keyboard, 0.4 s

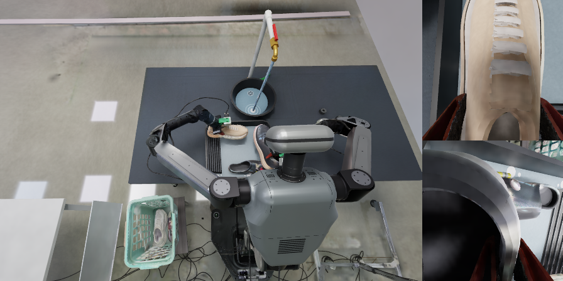R 327 1018 300, -45 86 -23, -86 -49 -13, 10. L 72 1037 471, 52 86 0, 3 -2 -100, 54. Camera 1166, 0 93 36, 100 0 0

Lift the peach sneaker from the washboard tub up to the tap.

R> x10 L> a3 r3 l1 x39
